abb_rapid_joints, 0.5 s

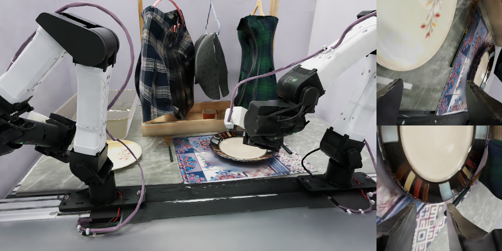R joints 99 72 38 -50 53 15, 99 -125 106, 78 20 -60, 63 -24 74, 31. L joints 81 78 36 -73 55 41, 135 374 103, 77 -36 -52, 38 -40 83, 59. Camera -544 151 439, 91 -9 -39, -10 -99 0
T_ROB_R: MoveAbsJ [99.0,72.5,38.4,-50.2,53.1,15.2], vmax, fine, tool0;
T_ROB_R: g_MoveTo 30.9;
T_ROB_L: MoveAbsJ [81.1,78.3,36.5,-73.0,54.9,40.6], vmax, fine, tool0;
T_ROB_L: g_MoveTo 58.6;

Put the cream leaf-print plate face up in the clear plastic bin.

T_ROB_R: MoveAbsJ [102.4,79.3,35.2,-51.0,59.2,17.2], vmax, fine, tool0;
T_ROB_R: g_MoveTo 30.2;
T_ROB_L: MoveAbsJ [82.6,80.4,35.6,-73.3,55.5,42.7], vmax, fine, tool0;
T_ROB_L: g_MoveTo 58.1;
